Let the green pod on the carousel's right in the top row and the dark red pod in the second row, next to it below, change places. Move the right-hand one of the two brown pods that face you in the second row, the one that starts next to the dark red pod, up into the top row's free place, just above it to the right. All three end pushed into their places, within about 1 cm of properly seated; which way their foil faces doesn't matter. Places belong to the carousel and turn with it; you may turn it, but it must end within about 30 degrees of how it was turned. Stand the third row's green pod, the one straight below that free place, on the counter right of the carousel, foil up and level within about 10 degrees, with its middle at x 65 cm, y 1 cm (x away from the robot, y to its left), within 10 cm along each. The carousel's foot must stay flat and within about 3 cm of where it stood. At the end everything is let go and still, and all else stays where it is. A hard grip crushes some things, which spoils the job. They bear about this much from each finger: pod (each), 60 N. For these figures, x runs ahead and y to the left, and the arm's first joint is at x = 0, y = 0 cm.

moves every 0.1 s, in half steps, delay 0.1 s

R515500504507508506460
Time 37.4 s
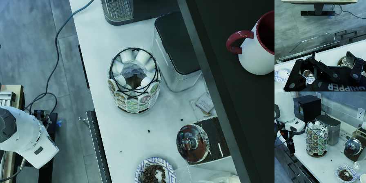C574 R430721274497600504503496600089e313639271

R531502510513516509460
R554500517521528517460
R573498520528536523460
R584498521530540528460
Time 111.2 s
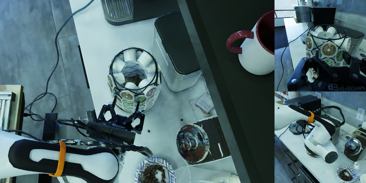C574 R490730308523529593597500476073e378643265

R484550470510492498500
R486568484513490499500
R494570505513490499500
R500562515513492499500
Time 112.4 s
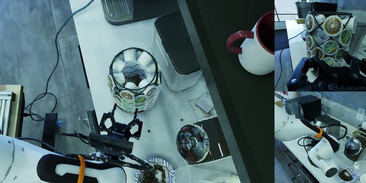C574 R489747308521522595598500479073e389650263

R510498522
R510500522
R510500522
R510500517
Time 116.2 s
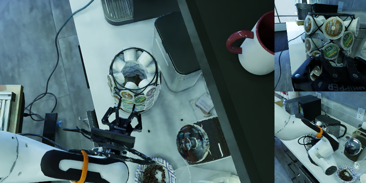C574 R490746312520520596598501479048e390651264

R501504502498500501490
R501502502500500500490
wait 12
R500500496
R498498490504502498490
R495496480
R493494470506504499490
R489490457505502498490
R484488446
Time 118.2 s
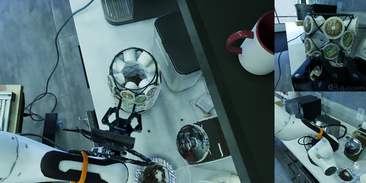C574 R490746311522519596597501477048e390651263

R478486433
R473482426
R468480424495500502490
R465478428488502508490
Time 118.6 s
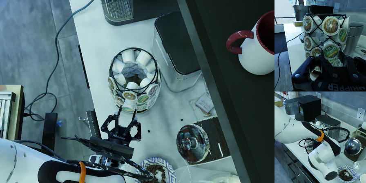C574 R490746302525519595597502474048e388650261

R467478436477508517490
R471478441470514525490
R474480448465518529490
R474482452461520531490
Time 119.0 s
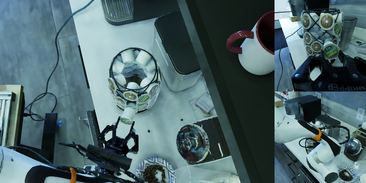C574 R489746293529533590594508467048e382646262

R475490454461520531490
R478496455461520531490
R482504455461522531490
R484510455461522531490
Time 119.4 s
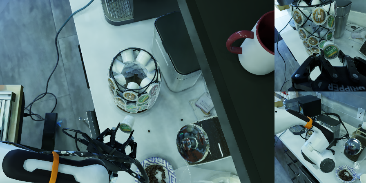C574 R488746286533555577587514453048e374641265

R487516457462522533490
R491520460462522533490
R496524462464522532490
R498528466463522530490
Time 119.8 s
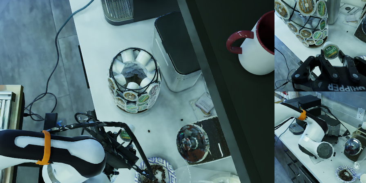C574 R489750280531574560578516439048e370640267

R500532467463522530490
R503534468462522533490
R507540468462522533490
R513544470462522533490
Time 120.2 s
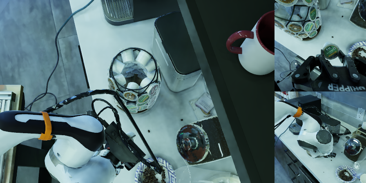C574 R488755276525588540567514427048e371640269

R519550469462522533490
R522556466462522533490
R523560463460524533490
R522562461460524533490
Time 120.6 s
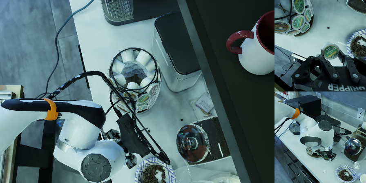C574 R490762274515597520556508417048e376642271

R519566465466520531490
R515566465473516528490
R511550466481510522490
R507544466488504517490
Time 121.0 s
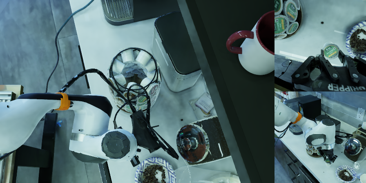C574 R492771273507600506547502412047e384646274

R503538468491500513490
R499534470492500510490
R498524472493498510490
R499520474494498507490
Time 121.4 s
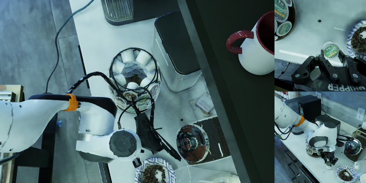C574 R492776272504600505546502411047e388649275

R502518475494498507490
R503520477494498505490
R504520476494498505490
R504522476495498504490
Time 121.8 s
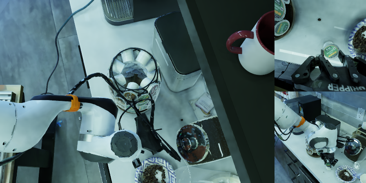C574 R492778272503600504546502411047e389650275

R503524479495498504490
R503520479495498504490
R503514479495498504490
R502508479495498504490
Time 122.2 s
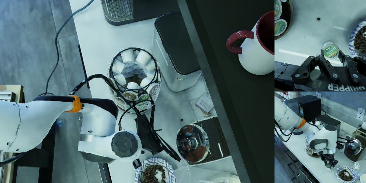C574 R492780271503600504545502411047e390651275

R502506481495498504490
R502504481495498504490
R502504481495498504490
R502504481496498506490
R501504487498498505490
